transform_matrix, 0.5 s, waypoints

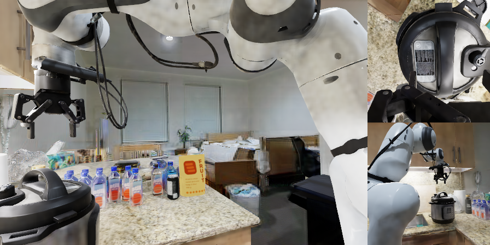R 585 321 368, 5 0 -100, -20 98 -1, 87. Camera 33 418 396, 70 -72 1, -72 -70 -2
matrix: -0.979 -0.201 0.046 0.585 -0.201 0.980 0.003 0.321 -0.046 -0.006 -0.999 0.368; gripper: 0.087

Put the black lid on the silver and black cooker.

matrix: -0.978 -0.208 0.000 0.572 -0.208 0.978 0.003 0.317 -0.001 0.003 -1.000 0.362
